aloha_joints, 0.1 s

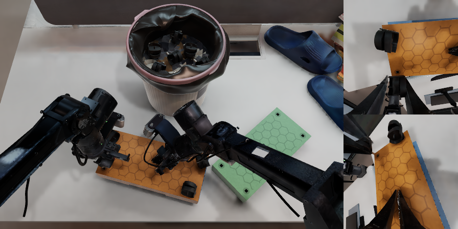R joints 42 102 68 -24 -33 2, 254 54 99, -6 69 -72, 74 -45 -50, 0. L joints -26 88 74 -74 -1 -6, 244 190 131, -1 0 -100, -33 -95 0, 28. Camera 3 -4 855, 45 2 -89, 2 -100 -2
[-0.453, 1.540, 1.291, -1.294, -0.019, -0.108, 0.34, 0.741, 1.777, 1.189, -0.424, -0.575, 0.034, 0.00]

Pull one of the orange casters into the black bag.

[-0.456, 1.539, 1.386, -1.383, -0.020, -0.110, 0.00, 0.743, 1.794, 1.168, -0.483, -0.519, 0.029, 0.00]
